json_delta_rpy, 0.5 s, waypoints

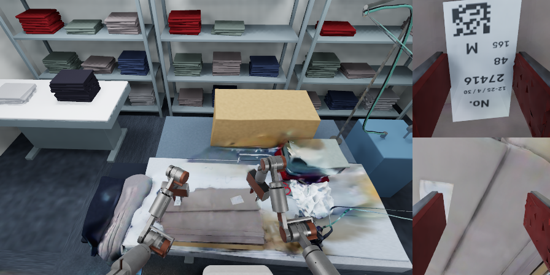R 564 -199 161, 0 1 -100, -89 -45 0, 47. L 592 252 67, 0 -3 -100, -11 -99 3, 36. Camera -53 67 1291, 69 1 -72, 0 -100 -1

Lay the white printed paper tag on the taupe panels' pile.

{"right": {"position": {"x": 0.0, "y": -0.9, "z": 0.3}, "rotation": {"roll": 0.0, "pitch": 0.1, "yaw": 0.1}}, "left": {"position": {"x": 22.2, "y": -61.9, "z": -16.0}, "rotation": {"roll": 1.5, "pitch": 0.0, "yaw": 7.0}, "grip": 0.31}}
